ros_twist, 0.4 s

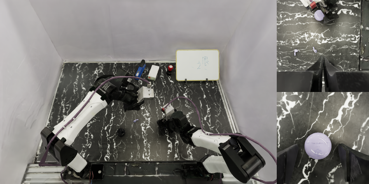R 259 -135 22, 63 43 -65, 57 -82 1, 79. L 242 22 257, 1 -70 -72, -100 -1 0, 0. Camera -123 31 975, 53 -1 -84, -1 -100 0

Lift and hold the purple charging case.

right_twist: {linear: {x: 0.000, y: 0.000, z: 0.001}, angular: {x: 0.00, y: 0.00, z: 0.00}}
right_gripper: {position: 0.080}
left_twist: {linear: {x: 0.000, y: 0.000, z: 0.000}, angular: {x: 0.00, y: 0.00, z: 0.00}}
left_gripper: {position: 0.000}
